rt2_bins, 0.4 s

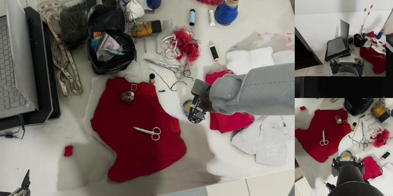R 405 -209 24, 12 17 -98, 84 -55 1, 62. L 292 337 208, 78 -20 -59, -26 -97 -1, 89. Camera 159 -9 1215, 25 -5 -97, -18 -98 0

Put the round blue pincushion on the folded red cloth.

0 128 127 149 128 128 128 102 128 128 128 128 128 128 0
